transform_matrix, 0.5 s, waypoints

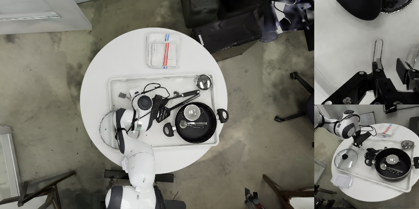R 705 6 72, 3 18 -98, -96 29 3, 27. Camera 650 -115 1526, 4 0 -100, 8 -100 0
matrix: -0.287 -0.958 0.027 0.705 -0.941 0.287 0.177 0.006 -0.178 0.025 -0.984 0.072; gripper: 0.027

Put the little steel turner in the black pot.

matrix: -0.326 -0.943 0.066 0.720 -0.923 0.333 0.196 0.027 -0.206 0.003 -0.978 0.060
